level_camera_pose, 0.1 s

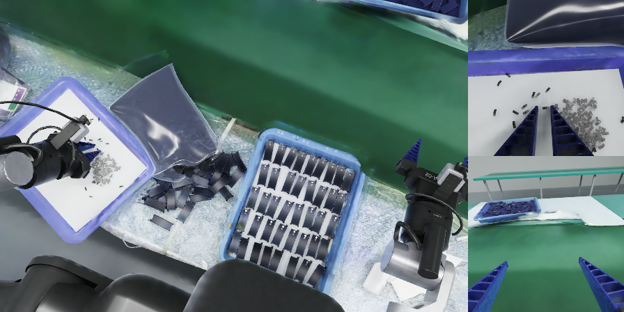R 453 1019 256, 37 24 89, 92 1 -39, 103. L -339 1141 294, 44 79 42, 69 0 -73, 19. Camera 1155, 0 97 24, 100 0 0
R613755314537524589592501461103 L415785323544579542569500427019

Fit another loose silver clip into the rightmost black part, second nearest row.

L415786323544580541569500427003
